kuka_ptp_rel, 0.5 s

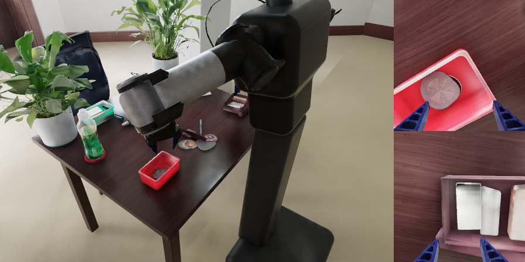R joints -35 -84 58 -118 -72 51 -53, 269 -290 102, 12 19 -98, 16 -97 -17, 42. L joints -39 76 -60 -124 57 64 55, 276 251 105, 14 -9 -99, -48 -88 1, 66. Camera -315 841 843, 47 -63 -62, -81 -59 0

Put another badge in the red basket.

R: GRIP(41.2)
L: PTP_REL {A1 -16.15, A2 -16.28, A3 -9.10, A4 6.97, A5 4.67, A6 7.52, A7 26.09}
